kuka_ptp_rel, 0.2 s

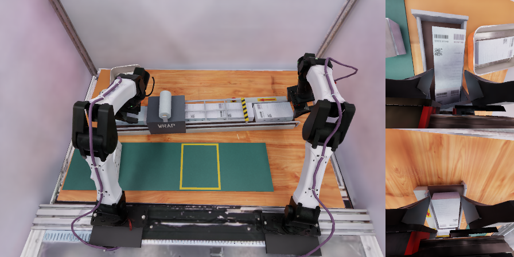R joints -7 137 127 -76 18 77, 468 -386 70, 2 -31 -95, -100 -8 1, 85. L joints -7 115 89 -58 -36 -102, 416 330 77, 14 58 -80, 97 6 22, 86. Camera -111 20 855, 50 4 -86, 5 -100 -2

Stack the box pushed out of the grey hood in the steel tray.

R: PTP_REL {A1 -2.64, A2 2.18, A3 3.76, A4 -1.21, A5 -2.56, A6 -1.15}
R: GRIP(85.8)
L: PTP_REL {A1 0.02, A2 -0.02, A3 -0.01, A4 -0.11, A5 0.01, A6 0.01}
